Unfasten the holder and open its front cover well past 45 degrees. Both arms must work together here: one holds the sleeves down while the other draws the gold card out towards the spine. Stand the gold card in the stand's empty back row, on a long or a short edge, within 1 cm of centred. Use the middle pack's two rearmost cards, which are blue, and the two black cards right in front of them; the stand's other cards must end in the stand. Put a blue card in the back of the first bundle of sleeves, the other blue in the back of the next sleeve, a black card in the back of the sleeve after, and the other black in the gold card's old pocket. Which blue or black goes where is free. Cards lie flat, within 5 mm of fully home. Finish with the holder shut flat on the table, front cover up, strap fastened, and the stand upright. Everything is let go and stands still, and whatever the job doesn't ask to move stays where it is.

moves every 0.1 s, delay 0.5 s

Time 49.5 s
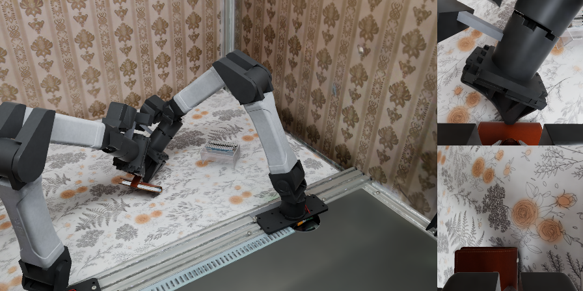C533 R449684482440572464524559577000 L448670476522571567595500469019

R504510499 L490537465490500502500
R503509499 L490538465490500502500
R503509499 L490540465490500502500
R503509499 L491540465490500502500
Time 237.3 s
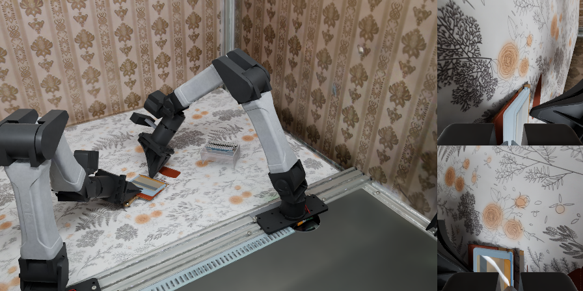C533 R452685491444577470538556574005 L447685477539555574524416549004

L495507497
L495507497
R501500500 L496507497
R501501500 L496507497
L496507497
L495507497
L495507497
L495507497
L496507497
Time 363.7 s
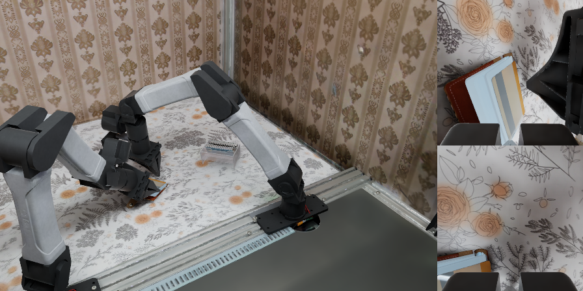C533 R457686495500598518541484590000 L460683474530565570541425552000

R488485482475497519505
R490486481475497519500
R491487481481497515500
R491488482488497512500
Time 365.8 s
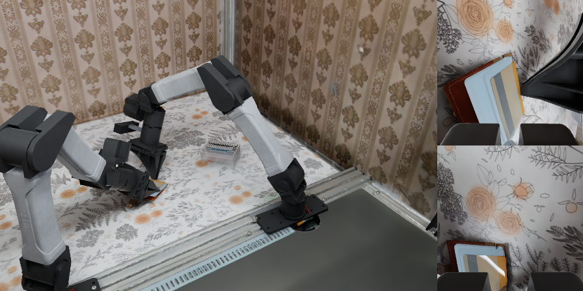C533 R455686491475592470538538584009 L460683474530565570541425552000

hold
R501501501
R501503501
R501503501
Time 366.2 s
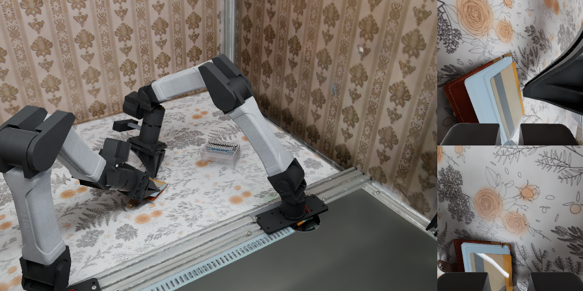C533 R454684490474592470537539584009 L460683474530565570541425552000

R501504501
R501505501
R501506502
R501508501
R501509501
R501510501
R501510501
R501510502
R501511502
R501510502
R502510501
R502510501
R502510501
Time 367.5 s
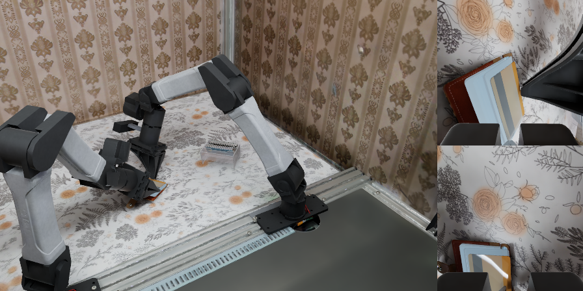C533 R454685490474592470537539585009 L460683474530565570541425552000

R502508501
R502508501
R502507501
R501506501
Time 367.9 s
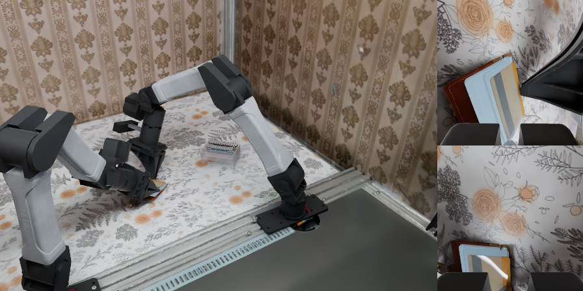C533 R454685490473592470537538585009 L460683474530565570541425552000

R501506500
R501506500
R501506500
R501506500
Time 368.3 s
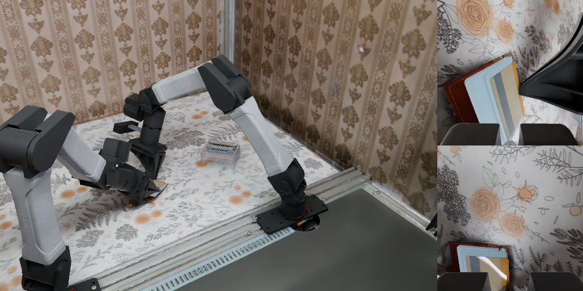C533 R454686490473592470537538585009 L460683474530565570541425552000

R501505500
R501505500
R501505500
R501505500
R501505500
R501505500
R501505500
R501505500
R501505500
R501505500
R502510499499500498500
R504516498498500496500
R504516498498500496500
R505517499499500496500
R506518501501500495500
R507518503502500494500
R508519505503501493500
R508518507505501493500
R509518509506501493500
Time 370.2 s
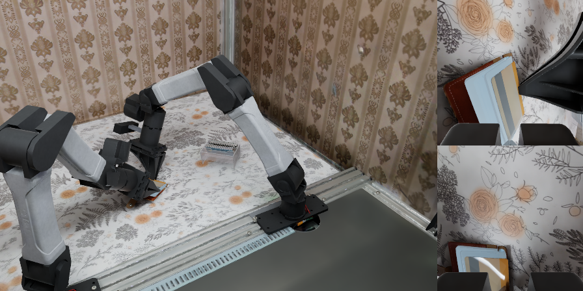C533 R454686491473592470537539585009 L460683474530565570541425552000

R510516510507501493500
R510515512508500493500
R510513513509500493500
R509511513509500494500
R509511513509500494500
R509511513509500494500
R509511513509500494500
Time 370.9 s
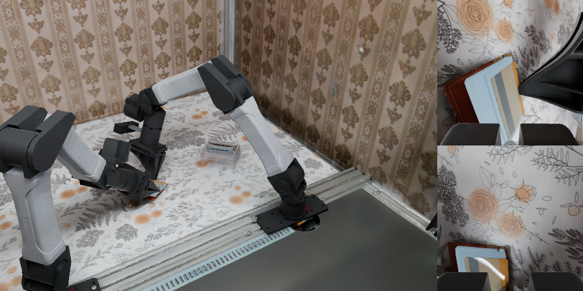C533 R454686491473592470538538584009 L460683474530565570541425552000

R509511513509500494500
R509511513509500494500
R509511513509500494500
R509511513509500494500
R509511513509500494500
R509511513509500494500
R509511513509500494500
R509511513509500494500
R509511513509500494500
R509511513509499494500
R509510513511500493500
R509508513514501492500
R509508514517501490500
R510508516519500490500
R511508518520500490500
R512508520519501490500
R514509524518502490500
R516510526516503490500
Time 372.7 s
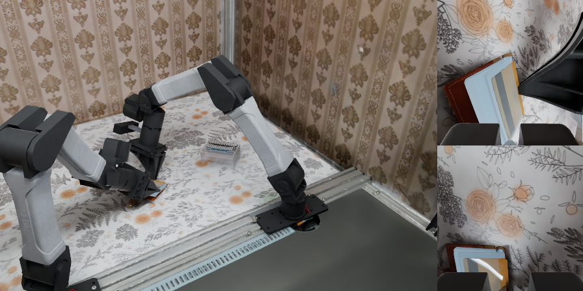C533 R454686491475593473539535585009 L460683474530565570541425552000

R515510525513503491500
R515510525513502492500
R515510526513502492500
R515510526512502492500
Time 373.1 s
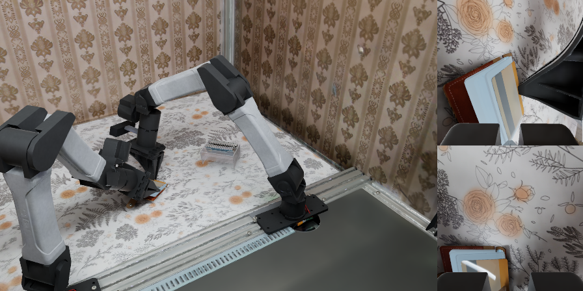C533 R454686491479596483540524589009 L460683474530565570541425552000

R515510525512502492500
R514510523510501493500
R512509520509501494500
R511508517507501495500
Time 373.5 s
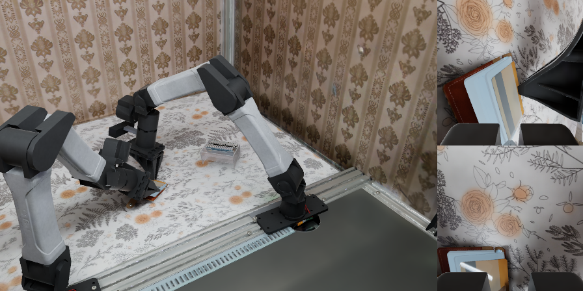C533 R454686491480597486541521589009 L460683474530565570541425552000

R509508515505500496500
R508507512504500497500
R508507512504500497500
R508507512504500497500
R508507512504500497500
R508507512504500497500
R508507512504500497500
R508507512504500497500
R508507512504500497500
R508507512504500497500
R508507512504500497500
R508507512504500497500
R508507512504500497500
R508507512504500497500
R508507512504500497500
R508507512504500497500
R509506516507501495500
R510506519510502494500
R512506524513503493500
R514506528516503491500
R514503529517503492500
R514501531518502492500
R514499531517502493500
R513497531516502495500
R513494531515503496500
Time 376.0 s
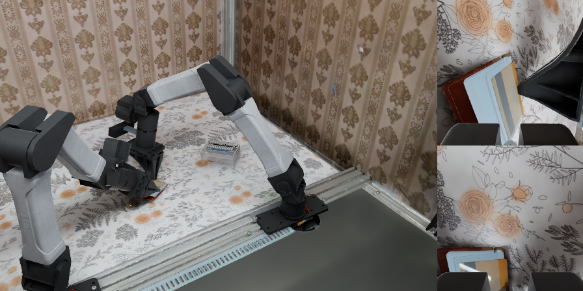C533 R454686491481597487541520589009 L460683474530565570541425552000

R512492529514503497500
R510490526512502498500
R509487524511502499500
R505483515505502502500
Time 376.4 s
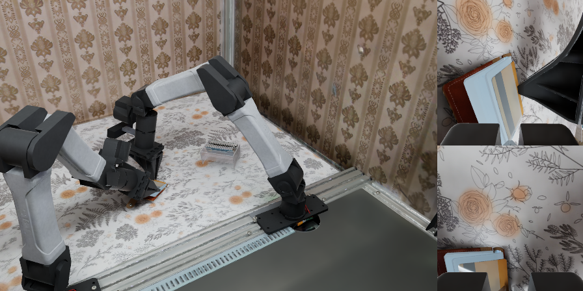C533 R455686491483598492541515590009 L460683474530565570541425552000

R500480506501501505500
R498479502498500506500
R496478499497500507500
R496478498496500508500
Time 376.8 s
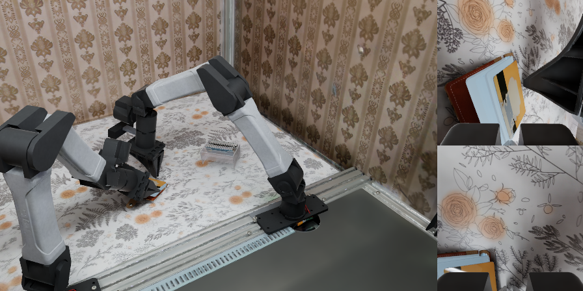C533 R456687496486599500542506590008 L460683474530566569541426552000

R496478498497500507500
R496478498497500507500
R496478499498500507500
R496478499498501507500
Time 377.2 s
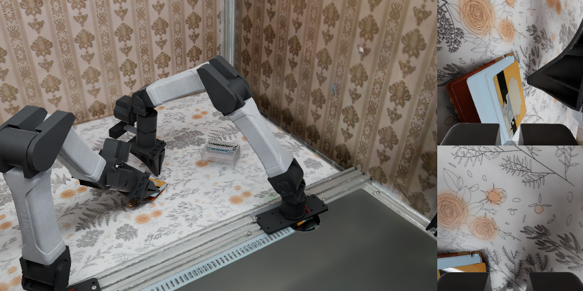C533 R456687497487599502542504590008 L460683474530566569541426553000

R496478499498501507500
R496478499498501507500
R497478499499501506500
R497480500500500505500
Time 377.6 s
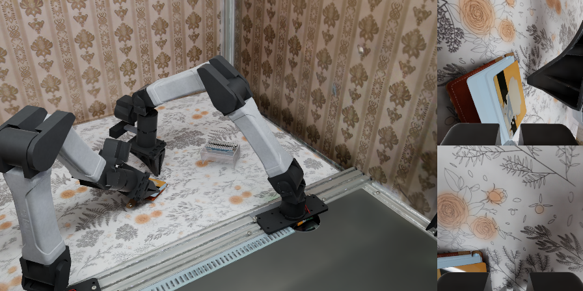C533 R456687497486599501542505591008 L460683474530566569541426553000

R498486500500500503500
R500495500
hold
hold
hold
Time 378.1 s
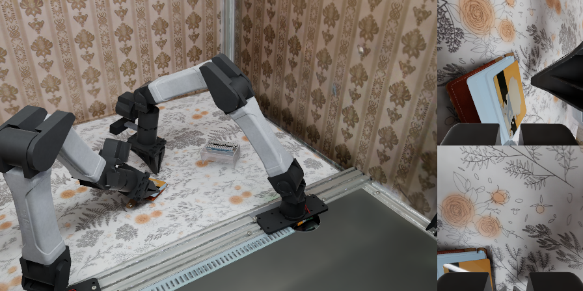C533 R456684496482598499542508590008 L460683474530566569541426552000

hold
R500501500493500503500 L500501500
R500501500485499506500 L500502500
R501502499479498509500 L500504500
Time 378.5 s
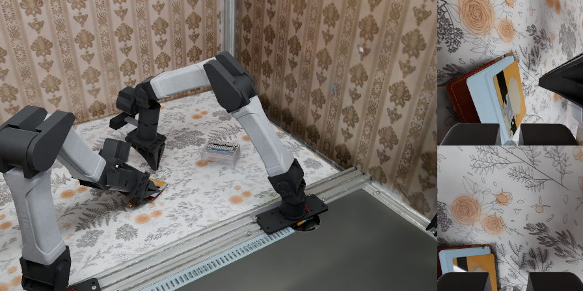C533 R455681496480598499542510590008 L460683474530565569541426552000

R500503496476497511500 L499506499
R497505492475496512500 L499507498
R496507489473495511500 L499507498
R496510488472494510500 L500508498
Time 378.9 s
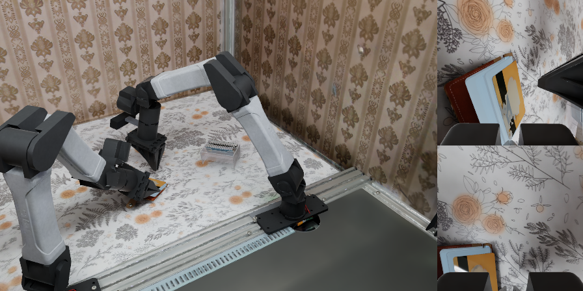C533 R456681496479598496543513590008 L460683474530565570541425552000

R495511490473494511500 L499508497
R494510492475496513500 L499509497
R493508493476498514500 L499510496
R493508493476499514500 L499509497
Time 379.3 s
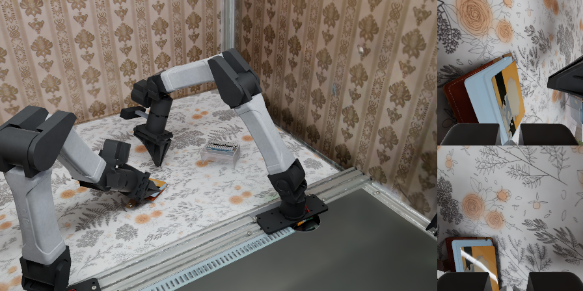C533 R458679498469592475541536584008 L460683474530564570541424551000

R493508494476499513500 L499508497
R493509494477500513500 L499507497
R493509495478500514500 L499507497
R493508495484500511500 L499507497
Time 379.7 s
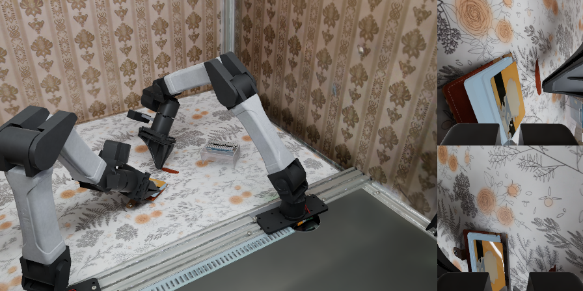C533 R458681496461579452534561572008 L461684475531564571541424551000

R493509496491499508500 L499506497
R493508495496499504500 L499506497
R494509495497499502500 L499506497
R496511496 L499506497
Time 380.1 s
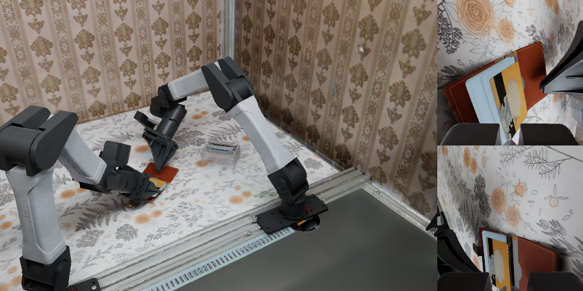C533 R458681495453560436527579555008 L461684475531564571541424551000

R497511495 L499506497
R497512496 L499506497
R497512496 L499506497
R498512496 L499506497
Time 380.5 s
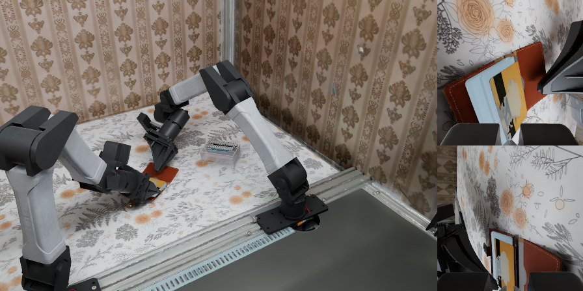C533 R457681494448550431521586547008 L461684475531564571541424551000

R498511497 L499506497
R498507499 L499506497
R498503499 L499506497
R498502499 L499506497
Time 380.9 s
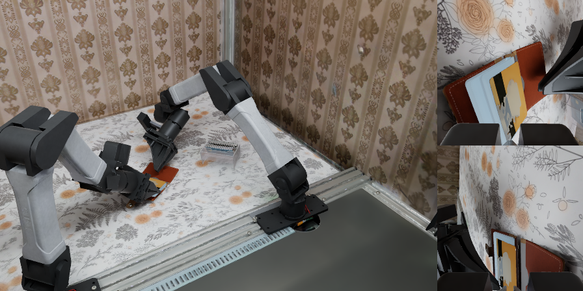C533 R456681494448549430521587545008 L461684475531564571541424551000

L499506497
L499506497
L499505497
L499506497
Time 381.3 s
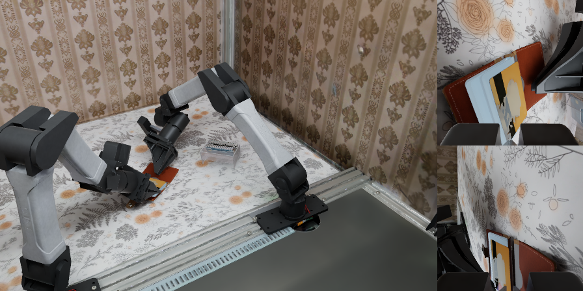C533 R457683493448548430522587544008 L461684475531564571541424551000

L499506497
L499505497
L499505497
R500501498 L499505497
R499502497 L499506497
R499503495 L499505497
R500503493 L499505497
R501504492 L499505497
R503504491498501497500 L499505497
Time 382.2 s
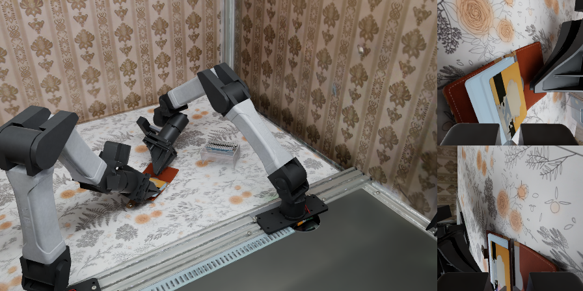C533 R456684493448548429521587545008 L461684475531564571541424550000

R504504490498501497500 L499505497
R504503489498500497500 L499505496
R505502490499500496500 L499505496
R506502491500499496500 L499506496
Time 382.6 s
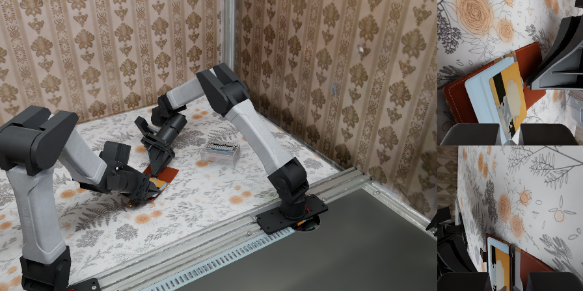C533 R454684493447548430518587546008 L461684475531563571541424550000

R507502492501499496500 L499505496
R507502493501499496500 L499506496
R507502493501499496500 L499506496
R506501495501499496500 L499506496
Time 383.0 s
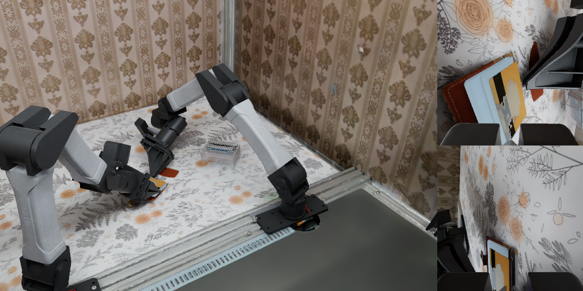C533 R453685492446546430518588544008 L461684475531563571541424550000

R505501498502499497500 L499506496
R504501500502500498500 L498506496
R503500501 L498506496
R502500502 L499506496
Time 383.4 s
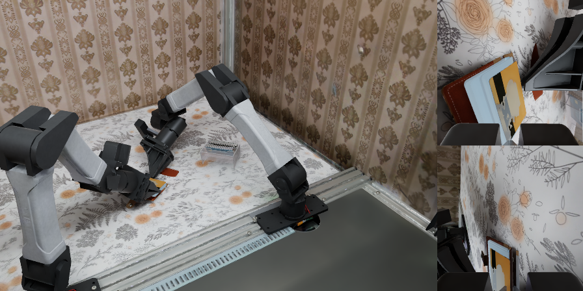C533 R453685491446546429519588543008 L461684475531563571541424550000

R501500503 L499506496
R500500503 L499506496
R500499503 L499506496
R500499503 L499506496
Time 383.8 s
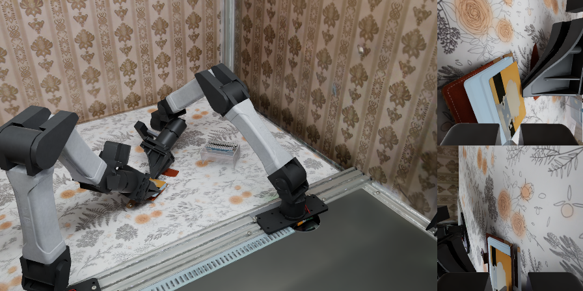C533 R454685489448547429520588543007 L461684475531563571541424550000

R500499503 L498506496
R500499503 L498505496
R500499502 L499506496
L499505496
R500499501501500500495 L499506496
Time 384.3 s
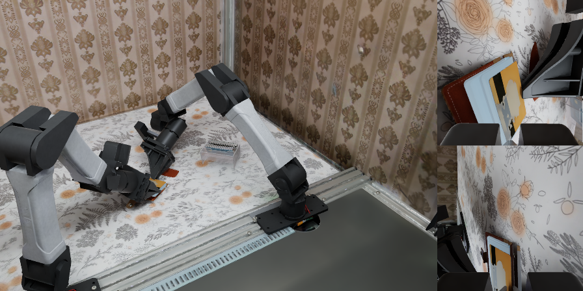C533 R455686489448547429521588544007 L461684475531563571541424550000

R500499501500500500495 L499506496
L499505496
R499498501 L498505496
R498498501 L498505497
R498499501 L499505497
R498499501 L499505496
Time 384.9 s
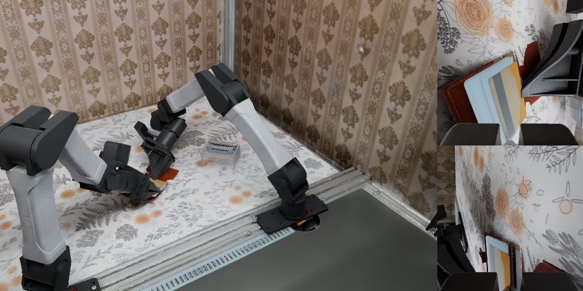C533 R455686489449549429521587544001 L461684475531563571541424550000

R498499501 L499505497
R499499501 L499505497
R499500501 L499505497
R499500501 L499505497
L499505497
L499505497
L499505497
L499505497
L499504497
L499504497
L499504497
L498504497
R499499502 L498504497
R500499504 L499504497
R500499505 L499504497
R500499505 L499504497
R501499505497501501500 L499504497
R501500505496502500500 L499504497
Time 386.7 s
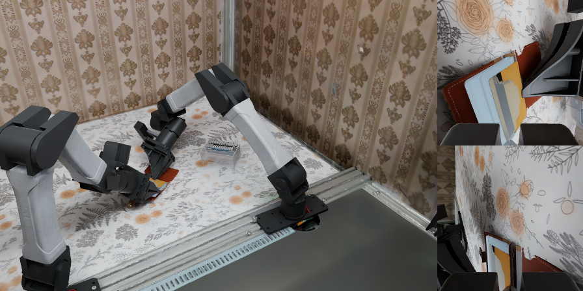C533 R455686489449549429521587545001 L461684475531563571541424550000

R503503504495502499500 L499504497
R504505504495502499500 L498504497
R505506504494501499500 L498504497
R505506504494501498500 L498504497
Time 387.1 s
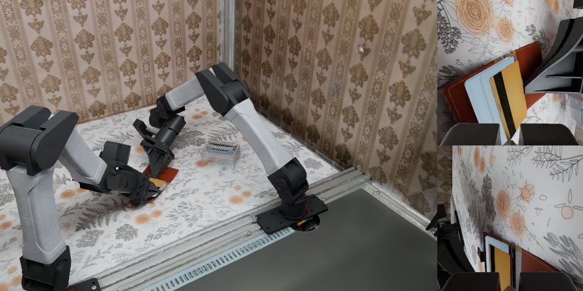C533 R454685491449551431519585549000 L461684475531563571541424550000

R504506504495501499500 L499504497
R504506504495502499500 L499504497
R503506502495502499500 L499504497
R503506500495502499500 L498504497
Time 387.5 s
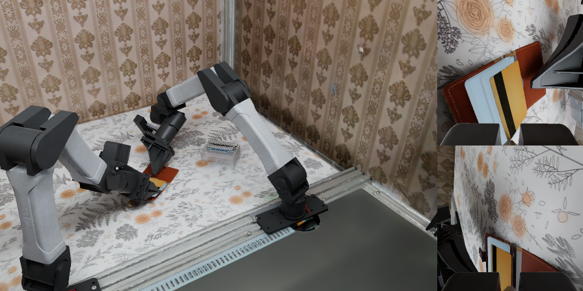C533 R455683494449551431519585550000 L461684475531563571540424550000

R502506497494502498500 L498504497
R502506496494501498500 L499504497
R502506496494501498500 L499504497
R502506497494502498500 L499504497
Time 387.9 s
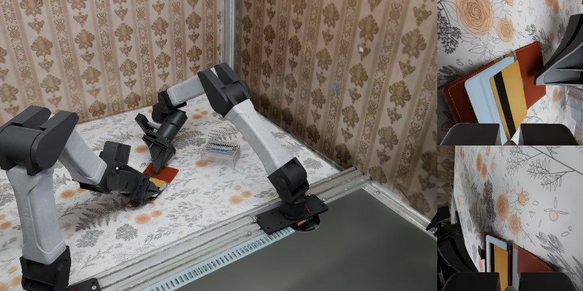C533 R455683496449551431518585550000 L461684475531563571540424550000

R501505497495502499500 L498505497
R501501497496502500500 L498504497
R501501497497501500500 L498505497
R501501497497501499500 L499504497
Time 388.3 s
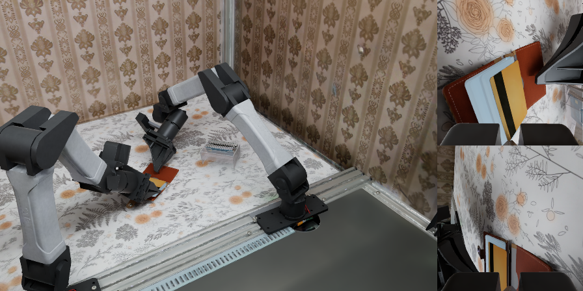C533 R456684496449551431518585550000 L461684475531563571540424550000

R501501497 L499505497
R501502498 L499504497
R501502498 L498505497
R501501499 L498504497
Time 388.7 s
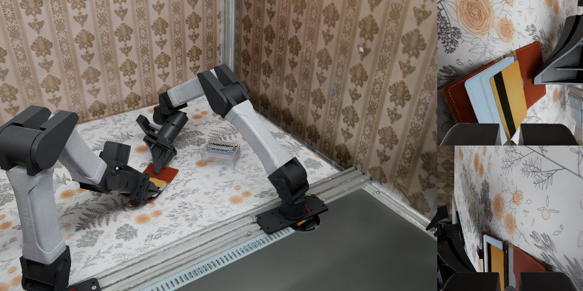C533 R456685496449550430519586548000 L461684475531563571540424550000

L498505497
L499505497
L499504497
R500501498500500500509 L499504497
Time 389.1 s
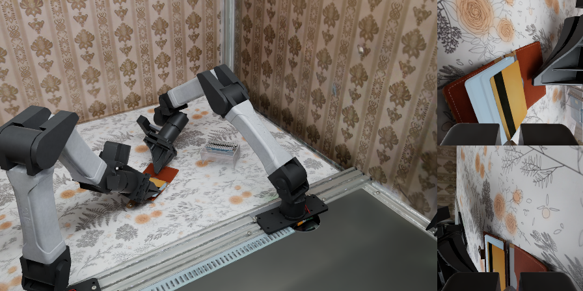C533 R456684496448549430520587546000 L461684475531563571540424551000

R500501495500500500509 L498504497
R500500493500500500509 L498504497
R501500492 L498505497
R500498492503498499500 L498505497
R500498493505497499500 L498505497
R500498494506497499500 L498505497
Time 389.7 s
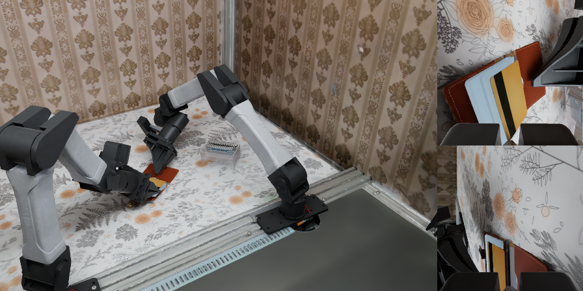C533 R456685495448548429520587544004 L461684475531563571540424551000

R499498492506497499500 L498505497
R498499491506497499500 L499505497
R498499490506496499500 L499505496
R497500489506496499500 L499505497
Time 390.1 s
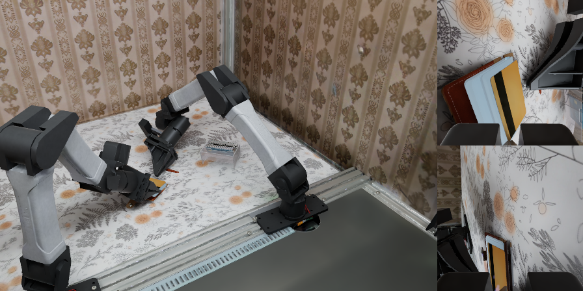C533 R456685494446545429521589540007 L461684475531563571540423551000

R497500488506495499500 L498505497
R497500488506495499500 L498505497
R497500489506495499500 L498505497
R498500491506495499500 L498505497
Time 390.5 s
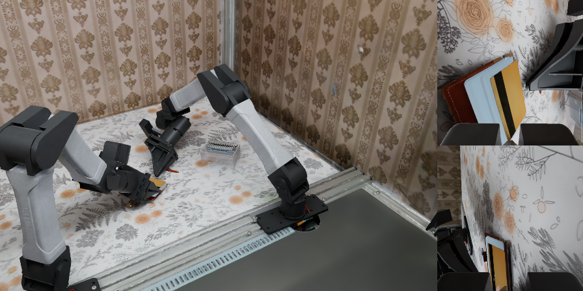C533 R456685494445545430522589539007 L461684475531563571540423551000

R498500492506495500500 L498505497
R498500492507495500500 L498505497
R498500492507495500500 L498505497
R499500494506496500500 L498505497
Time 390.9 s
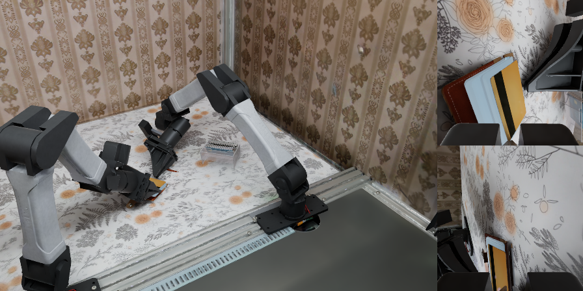C533 R455685493445545429523589539007 L461684475531563571540423551000

R500499498505497500500 L498505497
R501499502503499500500 L499505497
R501499503 L499505497
R501499503 L498505497
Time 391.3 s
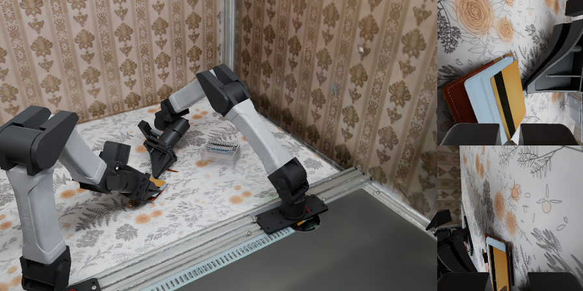C533 R455685491446545429522589540007 L461684475531563571540423551000

R501499503 L498505497
R501498503 L498505497
R501499503 L498505497
R500499503 L498505497
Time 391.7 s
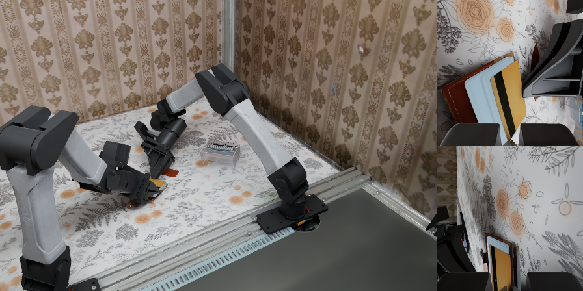C533 R455686490448548429521588543007 L461684475531563571540424551000

R500499503 L498505497
R500499502 L498505497
R500499502501500500493 L498505497
R499498501500500500493 L499505497
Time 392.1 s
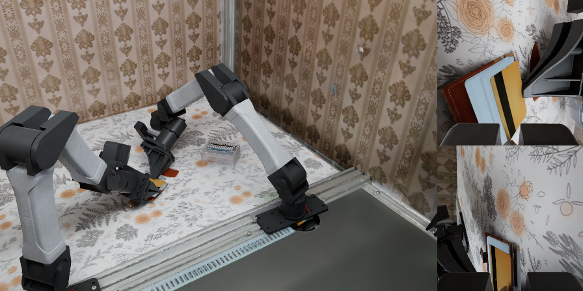C533 R455686490448548429521587544007 L461684475531563571540424551000

R499497501 L498505497
R499497501 L498504497
R498498501 L498504497
R498498501 L498504497
R498497501 L498504497
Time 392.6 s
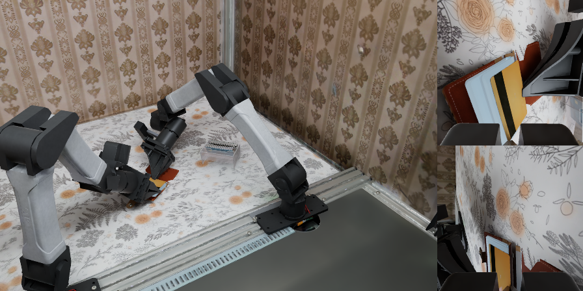C533 R455686490449549429521587545001 L461684475531563571540424551000

R498498501 L499504498
R499498501 L499503498
R499499501 L498504497
R499499501 L498504498
R499499501 L498504498
R499499501 L499504497
R499499501 L499504497
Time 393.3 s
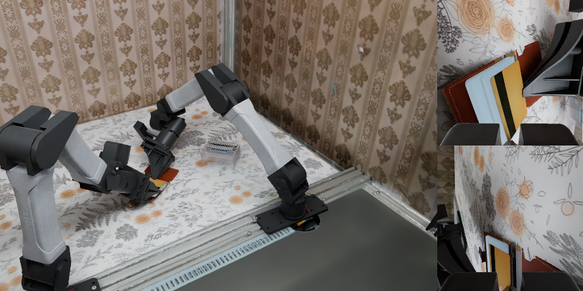C533 R455686490449549429521587546001 L461684475531563571540424551000

R499499501 L498504497
R499499501 L498504498
L498504498
R499499500 L498501498
R499499500 L499498498
R499499500 L499495499
L499492499
L499492500
L499492500
L500493501
L500493501
L499493501
